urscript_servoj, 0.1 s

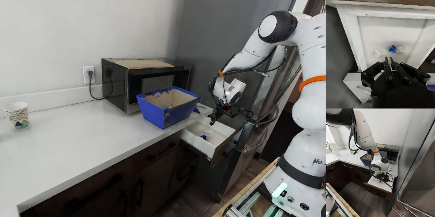R joints -20 33 -2 -126 54 167 -85, 510 -239 -28, 25 6 -97, -17 99 1, 12. Camera -27 661 496, 70 -57 -43, -58 -80 13
servoj([-0.3487, 0.5799, -0.0436, -2.1984, 0.9457, 2.9141, -1.4817])
rq_move(219)

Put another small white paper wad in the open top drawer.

servoj([-0.4328, 0.6461, -0.0045, -2.1162, 0.9839, 2.8732, -1.5533])
rq_move(100)
